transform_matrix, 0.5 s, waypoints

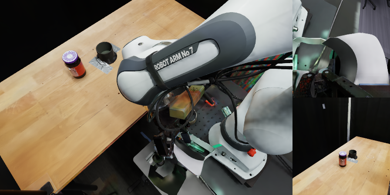R 71 212 198, -77 12 -62, -19 89 41, 88. Camera 61 362 770, 34 -29 -89, -65 -76 0
matrix: -0.604 -0.190 -0.774 0.071 -0.438 0.891 0.123 0.212 0.666 0.413 -0.621 0.198; gripper: 0.088

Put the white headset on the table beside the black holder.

matrix: -0.613 -0.201 -0.764 0.057 -0.441 0.889 0.120 0.213 0.655 0.411 -0.634 0.189; gripper: 0.087
